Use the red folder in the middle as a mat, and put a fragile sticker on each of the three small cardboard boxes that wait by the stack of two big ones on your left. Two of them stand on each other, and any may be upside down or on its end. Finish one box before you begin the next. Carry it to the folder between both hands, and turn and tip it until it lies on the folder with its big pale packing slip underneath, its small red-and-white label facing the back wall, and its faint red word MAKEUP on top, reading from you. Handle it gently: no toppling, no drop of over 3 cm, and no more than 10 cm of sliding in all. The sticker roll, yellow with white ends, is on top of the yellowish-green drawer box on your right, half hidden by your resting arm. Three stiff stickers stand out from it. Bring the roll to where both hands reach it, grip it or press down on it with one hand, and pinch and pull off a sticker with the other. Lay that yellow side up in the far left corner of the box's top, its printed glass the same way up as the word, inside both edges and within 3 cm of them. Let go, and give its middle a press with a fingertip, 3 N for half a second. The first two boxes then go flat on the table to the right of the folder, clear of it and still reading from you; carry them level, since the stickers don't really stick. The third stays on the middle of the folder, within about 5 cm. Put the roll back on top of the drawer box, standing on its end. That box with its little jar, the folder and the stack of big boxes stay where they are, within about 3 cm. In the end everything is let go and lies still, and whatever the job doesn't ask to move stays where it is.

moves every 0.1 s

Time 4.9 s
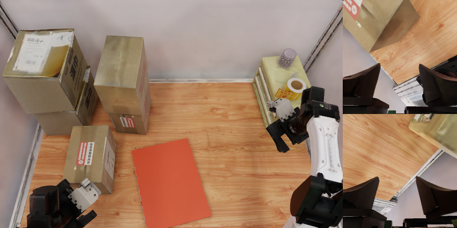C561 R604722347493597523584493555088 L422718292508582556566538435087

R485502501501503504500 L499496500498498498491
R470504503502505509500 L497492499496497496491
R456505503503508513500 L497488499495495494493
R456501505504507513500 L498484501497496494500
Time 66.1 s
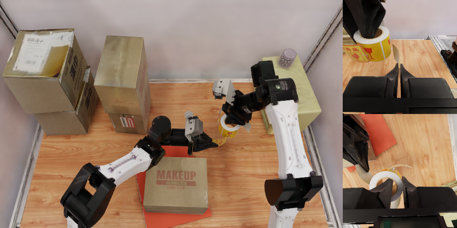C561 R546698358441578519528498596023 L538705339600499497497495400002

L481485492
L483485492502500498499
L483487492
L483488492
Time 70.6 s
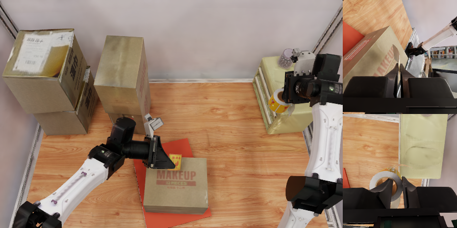C561 R598691378493575566599499512023 L503708322593537507536418457002

R556490517508536496490 L476509482472496507499
R544490513507528496490 L483505486479498504499
R541488513508527496490 L486501489481499503499
R538486513509525495490 L489498492483500501499
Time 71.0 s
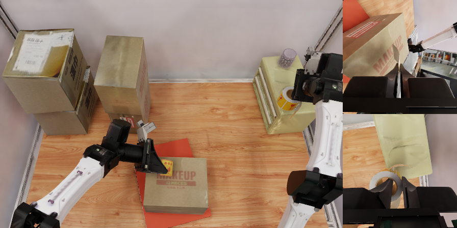C561 R610695381510576565599499485022 L496713318588547503546414481002

R537484513509524495490 L490496495484500501499
R533484510508520495490 L494495497488500499499
R530485510508518495490 L496497501489501499499
R526488506506516495490 L498499503490501498499
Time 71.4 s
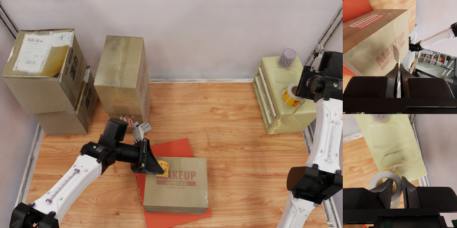C561 R615696384519574564596500472022 L493713318587550501550414490002

R524488505506514495490 L498498506492501497499
R523487507506513494490 L498497506493501497499
R523487506506512494490 L499496505494502496499
R524486506507512494490 L500495506494502496499
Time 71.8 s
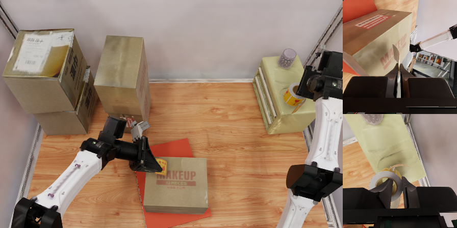C561 R618698385523574563594499466022 L492713320586551500551414496002

R523487505506512494490 L500496505494502496499
R522486505506512494490 L500496504494502496499
R520486505506510494490 L501495502496502496499
R517485504506509494490 L502494501497503496499
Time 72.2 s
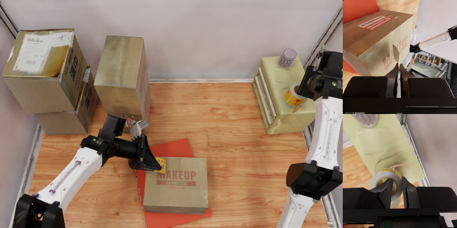C561 R620699386526574562593499462022 L491714322586552500552414499002

R515482502506508494490 L502494500497503495499
R515481501506507494490 L503494500498503495499
R515481502506507494490 L503494500498503495499
R513482502505506495490 L502495500498503496499
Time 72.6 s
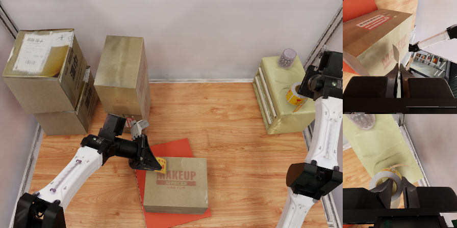C561 R621698387529573562591498459022 L492713322586550498550414500002

R511483501505505496490 L502496500499502497499
R507487501504503497490 L501497500
R503500498
R499503497
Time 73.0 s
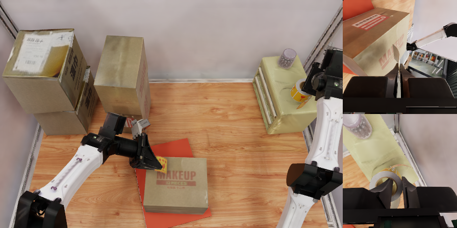C561 R624696387534570563590497456022 L492712322588548496548412501002

R497499497
R497492498
R497491499
R498489499
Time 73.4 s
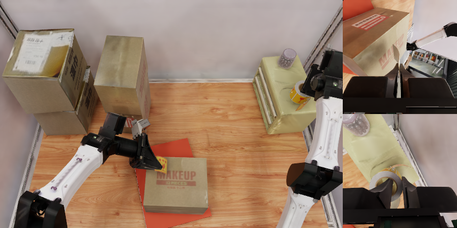C561 R624697387534571562590496456022 L492712322588548496548412500002

R498490499
R498492499
R498495500
R499499501
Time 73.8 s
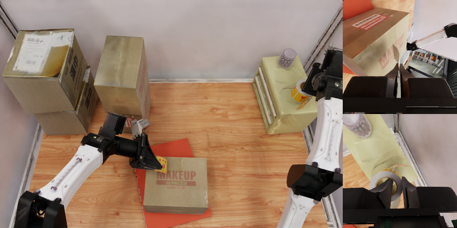C561 R624694386534569564589497456022 L492712322588548496548412500002

R499502502
R499503502
R499503502
R499503502
R500503501
R500503501
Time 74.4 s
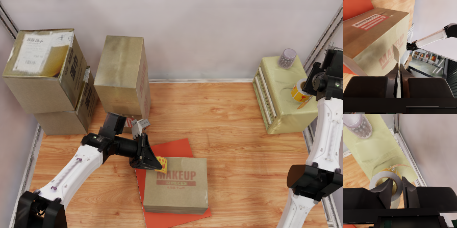C561 R624694387534569564589497455022 L492712322588548496548412500002

R500504501
R499504501
R500505501
R500507500
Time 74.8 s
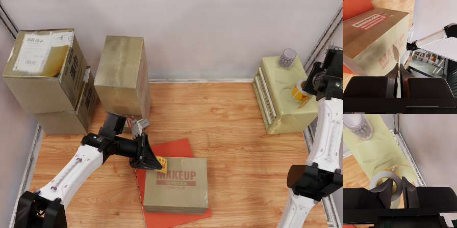C561 R624693387534568565589497455022 L492712322588548496548412500002

R500507500
R500522500494500502490 L499504501501499500499
R500537500490500504490 L499508502502499500499
R500538500490501504490 L500508502
R499536500490500504490 L499512501
R499527498492501503490 L498517499500498501499
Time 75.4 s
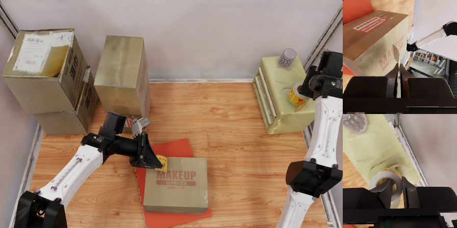C561 R624702388532573560590496456022 L492713323588548498548412498002

R500515499496501502490 L498518497
R500509501 L497516496
R500510500 L498511497499499501514
R500513500 L499508498499499501512
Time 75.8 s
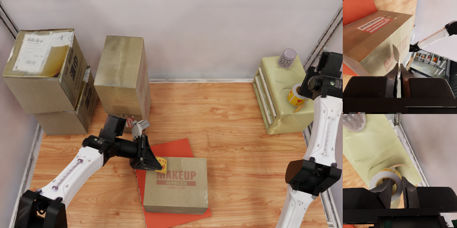C561 R624704388532574559590496456022 L492715322587549498549413498008

R500515497 L497510496497499503527
R499512495497501501490 L495513495496498504517
R499511495497501501514 L492514493496498513516
R499511495496501502500 L489515491495498520500
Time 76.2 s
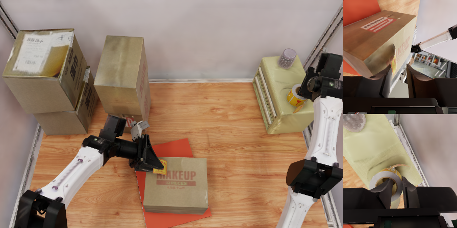C561 R624704388532573560590496456028 L491717322585553499553415500031

R499512494495501502515 L488512491497499527506
R498512492494501502500 L488507494499500530500
R497506491495501502500 L485507493499501532506
R497501491495501502500 L480509492498500533500
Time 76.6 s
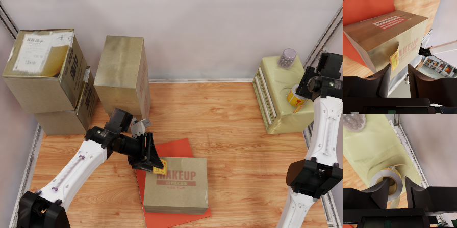C561 R624703388532573560590496456036 L489716323569572500572431499038

R498497492497501501500 L475512492497499534506
R499495494498501500500 L473512492497499535500
R496496488497501500500 L475510492498499534506
R495487483498501500500 L477508492498500533500
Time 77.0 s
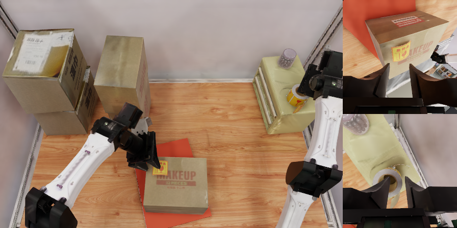C561 R624700388532572561590497456036 L485717323546589500589454499044

R492474477500502498500 L481502492498500524500
R489462472503502497500 L485496494499499516500
R487455470505502496500 L488492495499499510500
R489459477506502496500 L492493495499499507500
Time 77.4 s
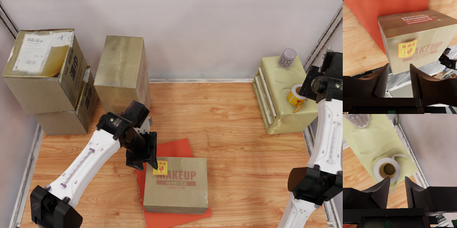C561 R621692381533572562590496456036 L482715323533595501595467498045

R493471488505501497500 L497496500504502511486
R497490493 L502502503508505516486
R500504496498502500500 L507505504512508521474
R500506496497502500500 L508506505514510523483
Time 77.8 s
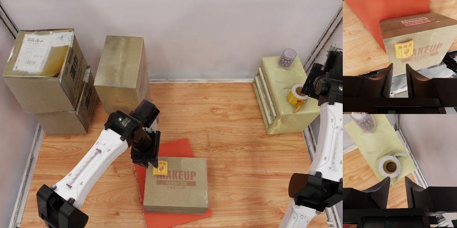C561 R620687379534568565590497456036 L485713324522597507597478489022

R500502496 L501505504511506518488
R500502496 L497504503508504514483
R500502496 L496503502506502511484
R500502496 L499502503505503509491
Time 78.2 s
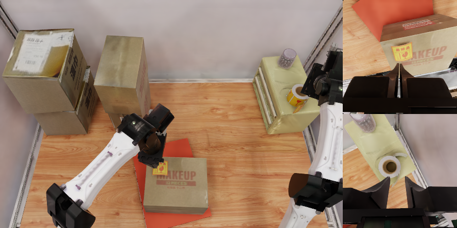C561 R620687379534568565590497456036 L487714324512598513598491482000

R500502496 L503503502505503508500
R499502497 L505503499504504508500
R499502497 L504503499504504508500
R499501498 L501502500503503506500
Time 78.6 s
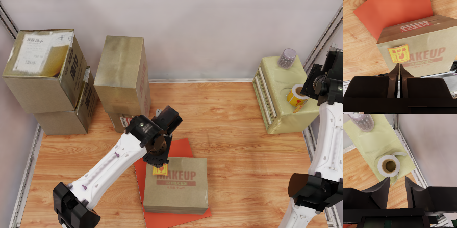C561 R620687379535569563589496455036 L490714324508598516597495477000

L498502500502501505500
L495502500502500504500
L495502500501499504500
L496502500501500504500
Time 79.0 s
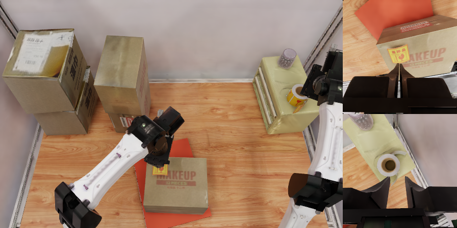C561 R620688378535570563589496455036 L490714324507598517597497476000

L496502500501500503500
L497501500
L498501499
hold
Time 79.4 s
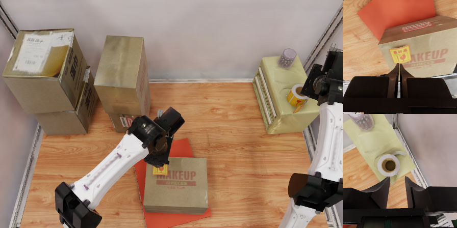C561 R620687378535569563589496455036 L489715325505598518597499476000

hold
hold
hold
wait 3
L503508503500500500500
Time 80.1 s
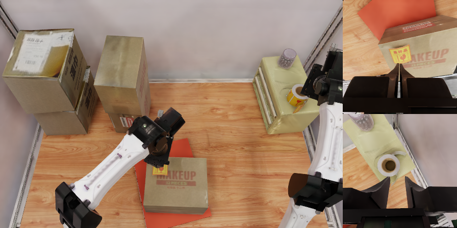C561 R620687378535569563589496455036 L489715324505598518597500476000

L506513506501500499500
L507513507
L508515508
L508514507502500498500
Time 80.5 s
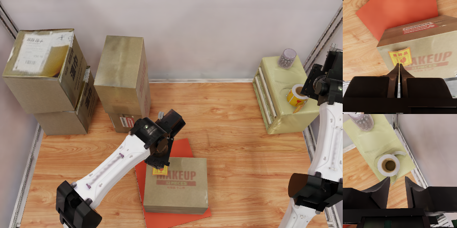C561 R620687378535569563589496455036 L490718325504598517597500476000

L507512506
L506511505
L506509506502499498500
L505508505
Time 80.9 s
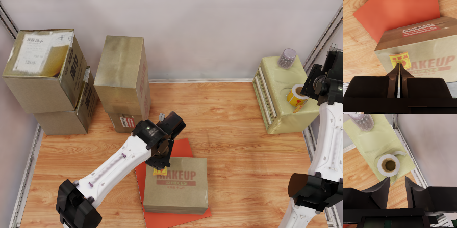C561 R620687378535569563589496455036 L490721325504598517597501476000

L504508504
L503510502
L503510501
L503510501499500500500
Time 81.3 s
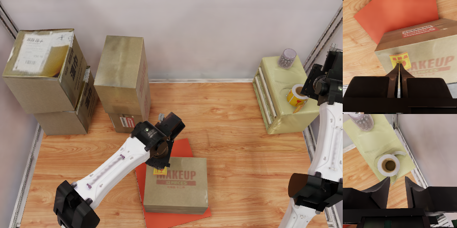C561 R620687378535569563589496455036 L490722325505598520597500476000

L502510500
L502510500
L502510500
L502510499
L502510499
L502510499
L502510499
L502510498
L502510498497500501500
L502510498497500501500
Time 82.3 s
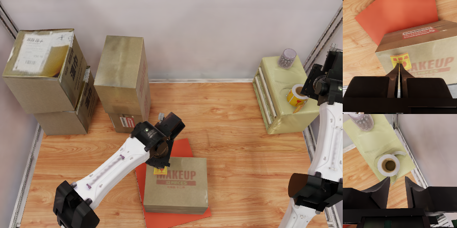C561 R620687378535569563589496455036 L490722326505598521597500476000

R488501491498496503500 L501498496495500502500
R476501481496493506500 L499484494494501503500
R469501476494491508500 L498478493493501504500
R461497468494489509493 L503470499497504499514
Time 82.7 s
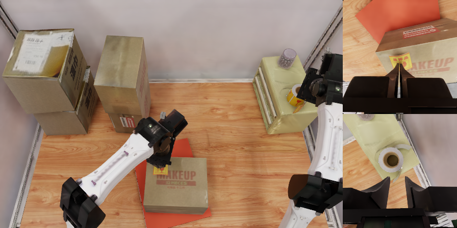C561 R616691376529574561591498459036 L490720326502599517597502476000

R458492464495489509493 L507463505502507494507
R463494465495490508494 L508466507504508492506
R463499466494490508495 L503473511506512490504
R463507467493490509495 L498480512506515488509
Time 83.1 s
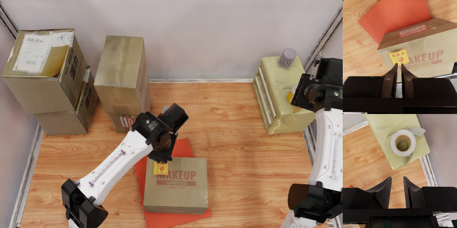C561 R606690369519578560594503466028 L492714328507598519595499468009

R468512470492491508500 L497483512507514488508
R466515469491490509495 L491479512509516485512
R465514469491490509495 L488472511513518481512
R468512471492491508500 L491470508513517482508
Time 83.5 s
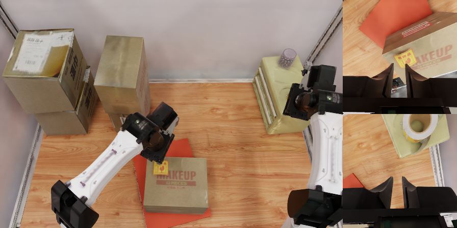C561 R598697362508584553596508473022 L487715329516597517590493456024

R466513469492491508495 L490470509514518480512
R465514468492490508495 L492473510514519479511
R469513470492492508500 L493479508512518482509
R467513470493491508495 L491480507513518482512
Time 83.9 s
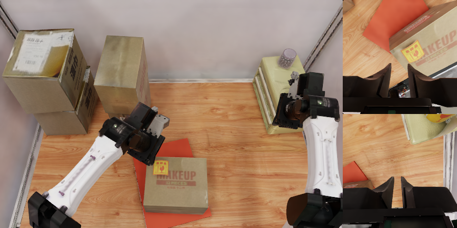C561 R589702356499589546597512479017 L481714329530593519581485444037

R466515470492491509495 L493479507515520480512
R469514470492492508500 L494480504514518482508
R467513471493491509495 L493479504515519481512
R466514469493491509500 L494480503517521480512
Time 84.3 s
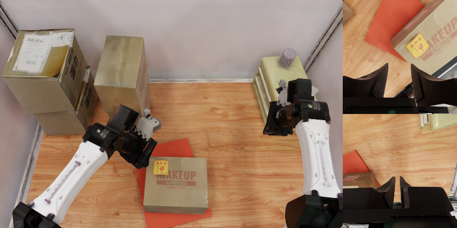C561 R581708350490592538597517484010 L476714329543588519571480432054

R470512469493492509500 L496482501515519481509
R467511470494491509500 L494484500516520481512
R465511470494491510500 L496484500518521480511
R469510471495492509500 L497486498517519482508
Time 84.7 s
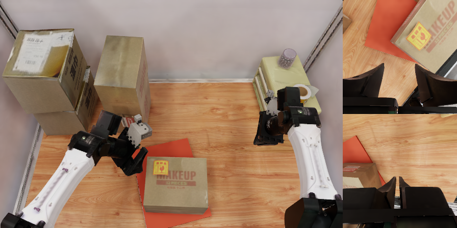C561 R572714343481594530597523490009 L471717326556581518557477421069

R466511470494492510500 L497487496518519481512
R466511470494492511500 L499487496519520480512
R469509472495493510500 L500488496518518481509
R466511470494492510491 L502490495518519481508
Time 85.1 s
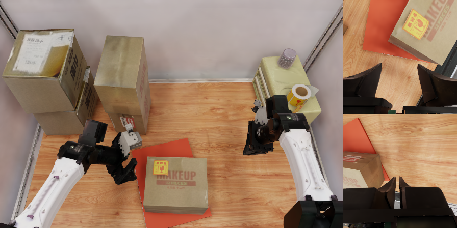C561 R564719336473594522596529496006 L467720323568572516544478413081

R465511469494492511491 L504491495520520480507
R469509472495493510500 L505490495518518481505
R467511470494493511500 L506491495519518480500
R465511470493493512500 L509491495520518479500
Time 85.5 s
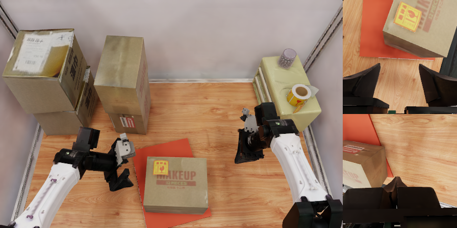C561 R555724330465593514594535502000 L466725320577562511528481406087

R468510472494494511500 L510491495519516480500
R467511471493494512500 L512492494519517480500
R469510472493494511500 L514490497519516480500
R470510472493495511500 L515491497518516480500
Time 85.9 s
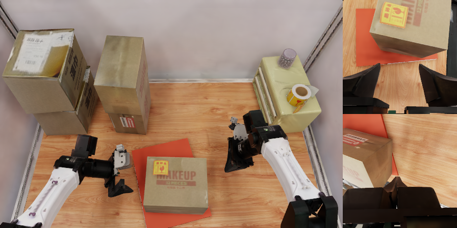C561 R547729324458591506591542506000 L467729317586551506514489401087

R477505477495496509500 L512490500514511484500
R482504478494497508500 L512493500510509486500
R486503480494498506500 L510494499507507488500
R487504478494497506500 L510496498505507489500
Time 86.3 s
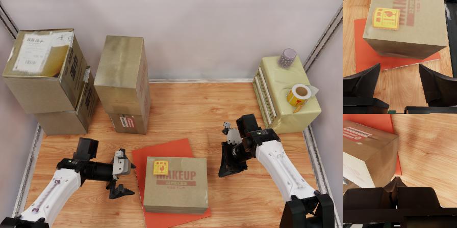C561 R542731321454589502589546508000 L469731316589545503505495400087

R487505477493497505500 L510496497504506489500
R489505478493498505500 L510495497504506490500
R490504480493498504500 L509493497503505490500
R491504480493499504500 L509493498503505491500
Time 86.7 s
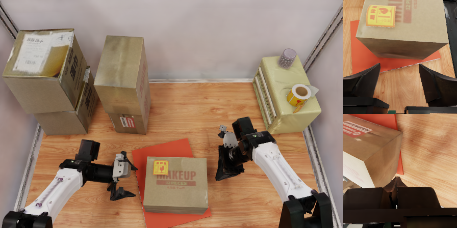C561 R540733318453588499588547509000 L470733315590543500502496400087

R491505480493498504500 L509493498502505491500
R492506479493498504500 L509494497502505491500
R494504481493499504500 L508492498502504491500
R495502484494500503500 L508489498502503492500
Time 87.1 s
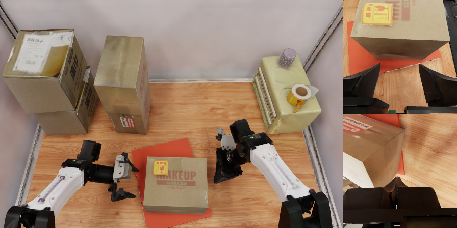C561 R538734316452588497587548510000 L471735314591541498500496400087

R496501486494500503500 L507487499502502492500
R497501486494500503500 L507487500502502492500
R497501485494500503500 L507486500502502492500
R497501485494500503500 L507486500502502492500
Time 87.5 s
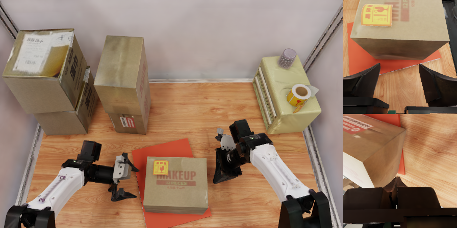C561 R538735316451587496587549509000 L471735314592540498499496400087

R498500487495500502500 L506487500502502493500
R499499491496500501500 L504490500501501495500
R499498494 L503492500501501497500
R500498495 L501495501
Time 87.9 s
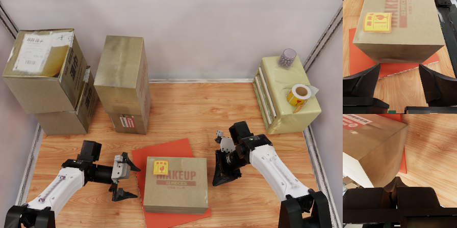C561 R537735314450586493586551508000 L472733314594535497498496400087

R501498497 L500496502
R501499498 L500497502
L499498502
L499498502
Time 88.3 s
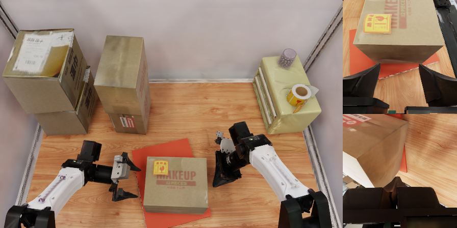C561 R537735313450586492586551507000 L473732313594534496497497400087

L499498502
L500498502
L500498501
L499500501
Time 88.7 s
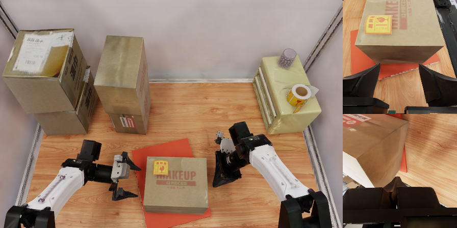C561 R537735313450586492586551507000 L473732314594534497497498400087

L499500500
hold
hold
hold
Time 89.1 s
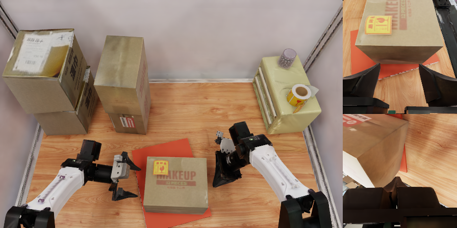C561 R537735313450586492586551507000 L473732314594534496497497400087

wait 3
R491499502501501500500 L508499504501498500500
R482499504501502501500 L517497508501497499500
R475498504501501502500 L523497504
R473497505501500503500 L523502498499499499500
